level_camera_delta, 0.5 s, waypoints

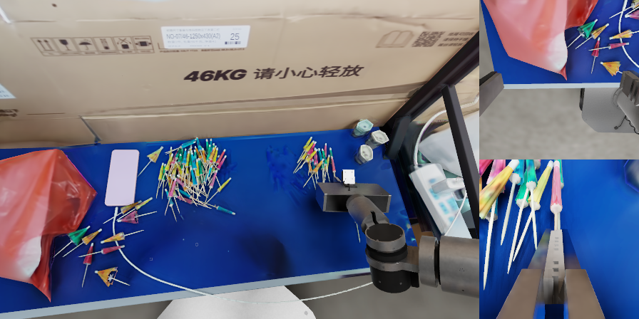R 320 738 254, 9 78 62, 100 -9 -3, 0. L -398 493 75, -1 100 2, 99 0 11, 78. Camera 772, 7 92 38, 100 -8 0

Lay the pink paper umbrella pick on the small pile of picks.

R498501500499499501499 L500500500
